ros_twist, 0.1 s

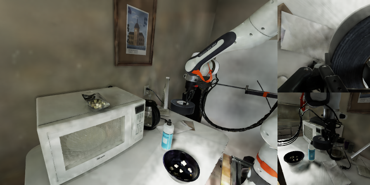R 399 -272 267, 6 0 -100, 13 99 1, 42. Camera 190 538 573, 59 -75 -30, -77 -64 5

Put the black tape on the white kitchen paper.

twist: {linear: {x: -0.032, y: -0.031, z: -0.137}, angular: {x: 0.00, y: 0.00, z: 0.00}}
gripper: {position: 0.002}
